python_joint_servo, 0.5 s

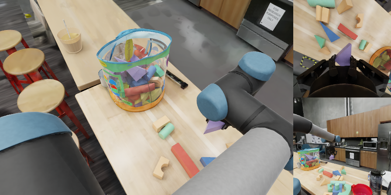R joints -189 -77 96 -110 -87 -206, 585 58 210, 3 6 -100, -29 96 4, 45. Camera 162 -2 790, 45 43 -78, 70 -72 0
arm.servo_j([-3.298, -1.351, 1.681, -1.924, -1.513, -3.591])
arm.gripper.move(0.045)

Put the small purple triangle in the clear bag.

arm.servo_j([-3.031, -1.297, 1.429, -1.777, -1.504, -3.233])
arm.gripper.move(0.005)
